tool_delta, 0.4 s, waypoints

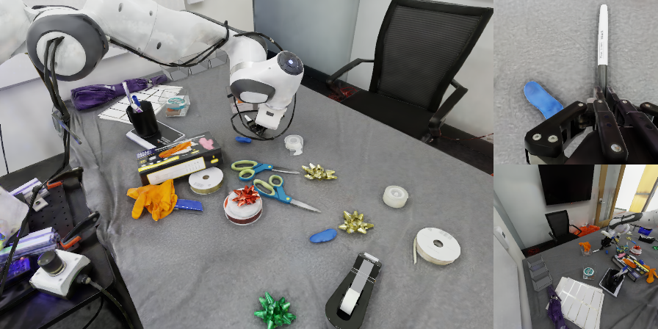R 8 575 819, -23 86 45, 89 -1 46, 10. Camera 590, -5 66 75, 100 7 0

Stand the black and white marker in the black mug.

R591486361501493502490
